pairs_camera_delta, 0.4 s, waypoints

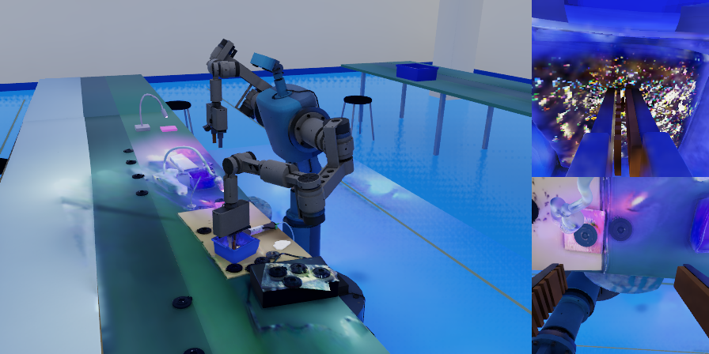R -197 -141 2023, -1 94 33, -42 -31 86, 64. L -114 238 1691, 0 94 34, 67 -25 70, 3. Base. Head 0 66. Camera 827, 0 -94 -34

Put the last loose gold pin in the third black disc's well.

R: position x=+0 y=+0 z=+0 grip=-1 | L: position x=-7 y=-78 z=-3 rotation rx=+0.0 ry=+0.1 rz=+0.2 grip=-1 | head pan=-0.1 tilt=-0.1
